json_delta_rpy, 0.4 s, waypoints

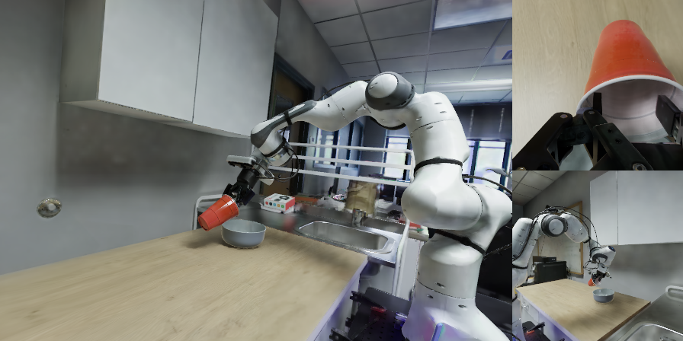R 644 30 302, 14 58 -80, 97 -23 0, 57. Camera 84 736 496, 54 -84 -5, -83 -54 10

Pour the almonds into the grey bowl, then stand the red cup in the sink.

{"arm": {"position": {"x": -0.6, "y": 0.9, "z": 1.4}, "rotation": {"roll": -0.3, "pitch": 0.0, "yaw": 0.2}, "grip": 0.65}}
